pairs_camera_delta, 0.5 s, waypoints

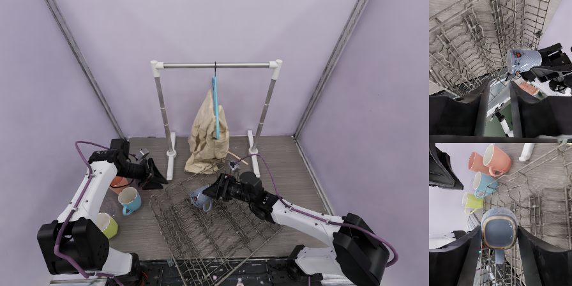R -20 198 720, -83 -15 54, 49 27 83, 54. L -211 161 706, 65 30 70, 66 -67 -33, 31. Camera 851, 0 -68 -73

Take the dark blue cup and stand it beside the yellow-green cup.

R: position x=+15 y=-40 z=-42 rotation rx=-8.3 ry=-7.4 rz=+23.5 grip=-41 | L: position x=+71 y=-27 z=-42 rotation rx=+7.1 ry=+20.1 rz=-11.7 grip=+1
